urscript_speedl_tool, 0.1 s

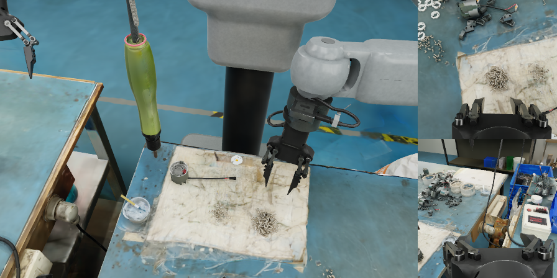R -384 491 511, 18 57 -80, -97 -1 -23, 89. L 149 696 396, -13 95 -29, -92 -1 38, 48. Camera 782, 0 80 60, 100 0 0

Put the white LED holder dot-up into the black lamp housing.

speedl(in_tool([0.000, 0.000, 0.000, 0.00, 0.00, 0.00]), a=5) # right
rq_move(0) # right
speedl(in_tool([-0.015, 0.039, 0.004, -0.01, -0.10, 0.06]), a=5) # left
rq_move(122) # left
